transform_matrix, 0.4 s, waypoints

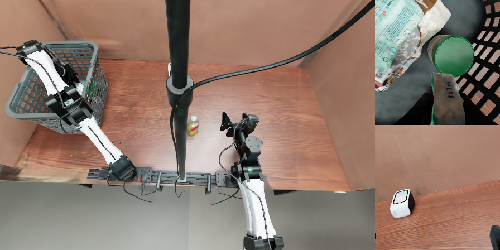R 244 -213 209, 99 17 0, 16 -94 -29, 99. L 385 535 205, 29 -6 -96, 66 -71 24, 20. Camera -159 -11 880, 45 0 -89, 4 -100 2
right matrix: 0.052 0.161 0.986 0.244 -0.289 -0.942 0.169 -0.213 0.956 -0.294 -0.002 0.209; gripper: 0.099
left matrix: 0.694 0.661 0.285 0.385 0.701 -0.711 -0.059 0.535 0.164 0.241 -0.957 0.205; gripper: 0.020

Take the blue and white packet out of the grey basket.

right matrix: 0.050 0.162 0.986 0.244 -0.289 -0.942 0.170 -0.213 0.956 -0.294 -0.001 0.209
left matrix: 0.672 0.587 0.452 0.354 0.628 -0.775 0.071 0.525 0.392 0.236 -0.889 0.312; gripper: 0.014
